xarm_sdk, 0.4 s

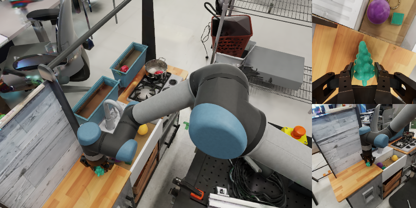R 732 279 48, 6 1 -100, -92 -39 -6, 38. Camera 327 539 975, 30 -56 -77, -88 -47 0
arm.set_servo_cartesian([732.1, 278.9, 48.3, -176.5, -1.2, -67.2])
arm.set_gripper_position(383)

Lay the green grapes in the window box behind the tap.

arm.set_servo_cartesian([734.5, 244.8, 140.7, -169.2, -1.3, -69.5])
arm.set_gripper_position(4)
